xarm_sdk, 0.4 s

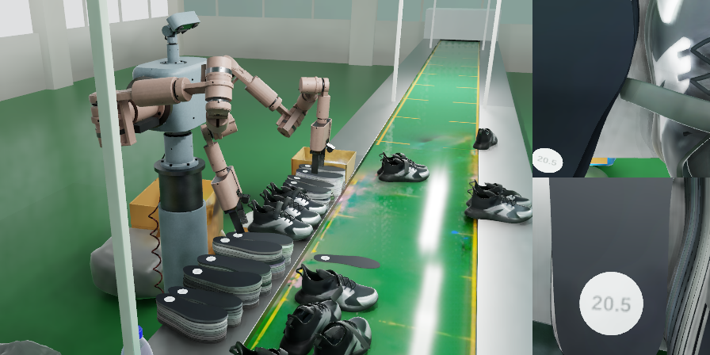R 309 -160 126, 32 7 -94, 22 -97 0, 63. L 429 337 180, -5 0 -100, 0 -100 0, 81. Camera 948 -1676 890, -32 88 -34, 94 34 0
right.set_servo_cartesian([308.7, -160.2, 125.9, -179.9, -19.2, 12.9])
right.set_gripper_position(650)
left.set_servo_cartesian([429.3, 336.9, 180.1, -180.0, 3.1, -0.2])
left.set_gripper_position(844)

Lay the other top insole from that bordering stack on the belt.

right.set_servo_cartesian([316.4, -156.0, 117.5, -179.6, -19.9, 13.0])
right.set_gripper_position(640)
left.set_servo_cartesian([429.3, 336.9, 180.0, -180.0, 3.1, -0.3])
left.set_gripper_position(845)
